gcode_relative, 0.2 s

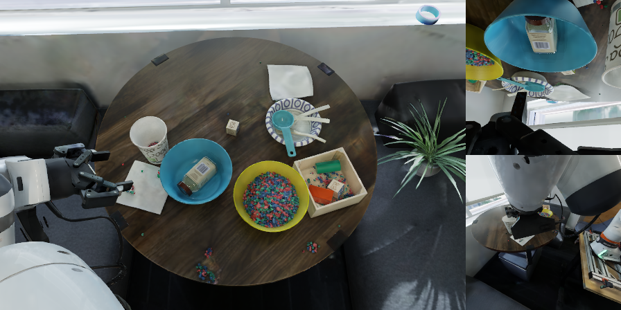R 556 221 186, 44 -61 -66, 76 65 -9, 88. Camera 275 -13 796, 46 1 -89, 1 -100 0

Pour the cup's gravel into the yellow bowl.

G91 G1 X19.4 Y7.3 Z-13.2 A-2.7 B-2.8 C-4.0 S88.2
